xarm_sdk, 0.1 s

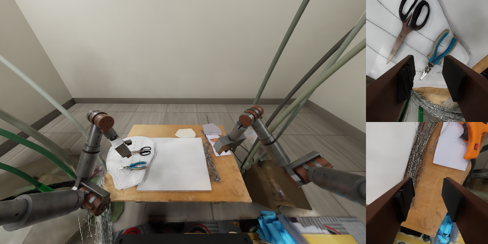R 619 -228 126, 23 9 -97, 36 -93 0, 37. L 602 315 131, 13 -14 -98, -75 -67 0, 35. Base. Camera 152 2 699, 79 0 -61, 0 -100 0
right.set_servo_cartesian([619.1, -227.7, 125.7, -179.8, -14.6, 21.3])
right.set_gripper_position(438)
left.set_servo_cartesian([602.4, 314.6, 131.4, -179.9, -11.0, -48.3])
left.set_gripper_position(412)
base.move(0.0, 0.0, 0.0)

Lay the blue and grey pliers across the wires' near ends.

right.set_servo_cartesian([619.3, -227.5, 125.8, -179.7, -14.7, 21.2])
right.set_gripper_position(424)
left.set_servo_cartesian([608.1, 306.6, 147.2, -180.0, -12.0, -39.5])
left.set_gripper_position(405)
